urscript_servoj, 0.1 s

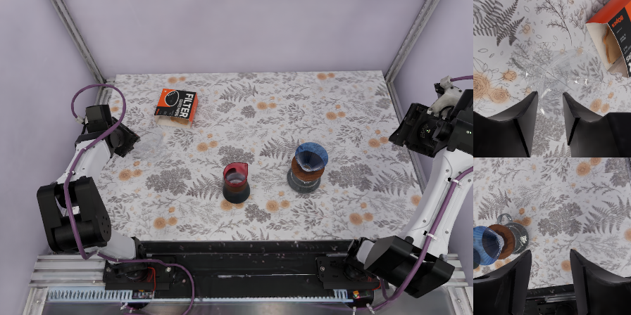R joints -33 69 84 -66 -22 -4, 259 -394 288, 70 0 -71, -24 -94 -24, 47. L joints 12 86 56 -21 2 -40, 375 359 110, 63 9 -77, 63 -65 44, 30. Camera -181 9 953, 51 2 -86, 0 -100 -2
servoj([-0.5681, 1.2025, 1.4605, -1.1438, -0.3854, -0.0729]) # right
rq_move(117) # right
servoj([0.2089, 1.5067, 0.9812, -0.3622, 0.0385, -0.7025]) # left
rq_move(166) # left

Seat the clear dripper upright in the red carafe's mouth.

rq_move(121) # right
servoj([0.1996, 1.5536, 0.9334, -0.2942, 0.0049, -0.7208]) # left
